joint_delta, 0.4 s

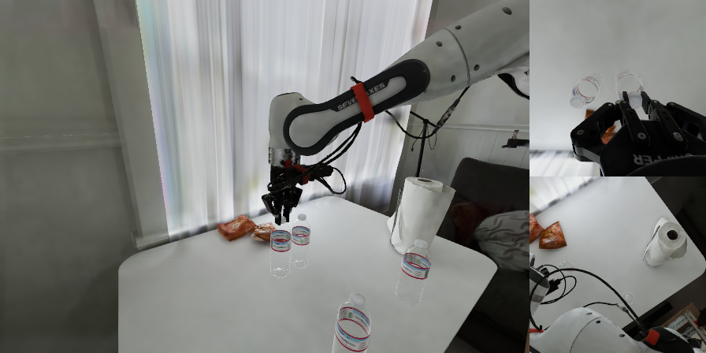R joints 12 21 12 -99 -6 119 28, 600 252 226, 0 0 -100, 1 100 0, 27. Camera 172 626 533, 77 -56 -30, -58 -81 1

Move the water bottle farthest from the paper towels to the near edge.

R501499500498500505501473
